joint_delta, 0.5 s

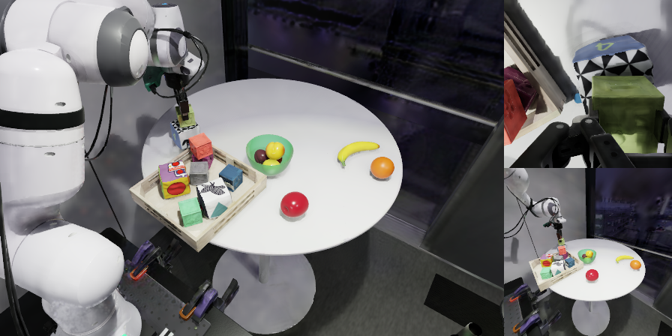R joints 15 26 14 -102 -9 127 69, 580 302 124, 0 -1 -100, 57 82 -1, 46. Camera -33 -419 773, 58 41 -70, 58 -81 0

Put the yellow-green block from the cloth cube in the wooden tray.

R438380506396540491343460
